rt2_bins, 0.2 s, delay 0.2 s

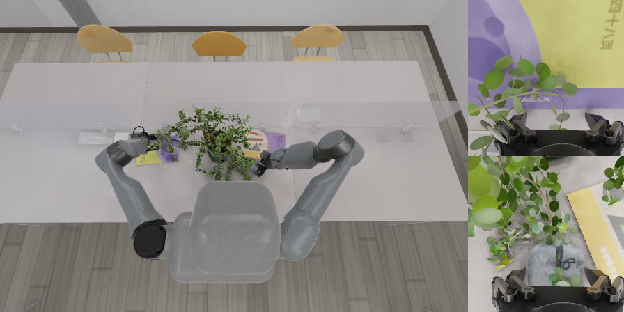R 405 -182 17, 13 26 -96, 89 -46 -1, 89. L 631 485 6, 53 5 -84, -9 100 0, 89. Camera 12 -38 1338, 33 0 -94, -1 -100 0

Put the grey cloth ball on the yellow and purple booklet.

0 128 128 128 128 128 128 1 128 128 128 128 128 128 0
